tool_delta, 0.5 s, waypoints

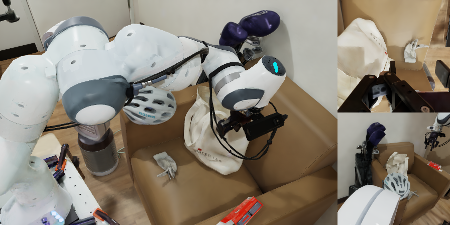R 205 802 661, -17 97 16, -87 -7 -49, 60. Camera 1050, 0 73 68, 100 0 0

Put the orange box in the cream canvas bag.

R571548505505458568500
